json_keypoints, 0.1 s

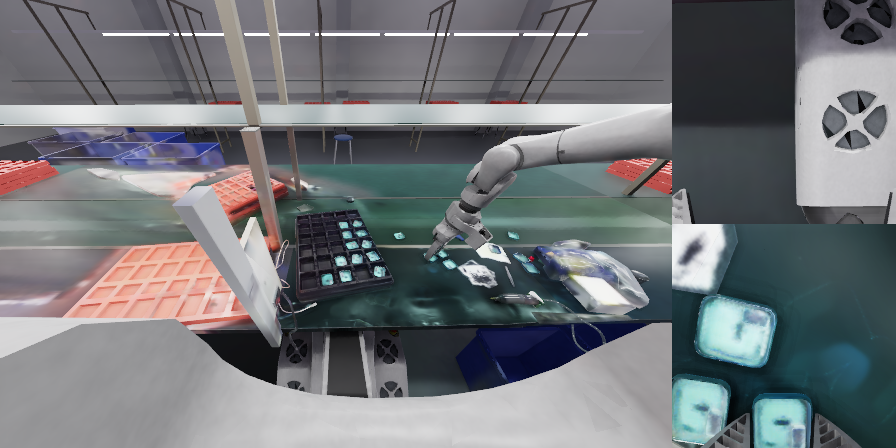R 260 -340 21, 12 9 -99, -56 83 1, 35. L -176 288 -242, 37 0 -93, 0 -100 0, 118. Base. Camera -229 24 564, 78 0 -63, 0 -100 0
{"right": {"points": [244.8, -350.7, 139.3, 275.1, -362.7, 20.5, 244.0, -317.1, 20.8]}, "left": {"points": [-220.2, 288.1, -130.3, -176.2, 219.0, -241.9, -176.0, 357.4, -241.8]}, "base": [0.0, 0.0, 0.000]}

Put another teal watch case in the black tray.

{"right": {"points": [245.7, -351.1, 139.3, 274.5, -361.0, 20.7, 246.8, -320.9, 20.6]}, "left": {"points": [-220.3, 288.0, -130.2, -176.3, 218.8, -241.9, -176.2, 357.3, -241.8]}, "base": [-0.1, -0.1, 0.000]}
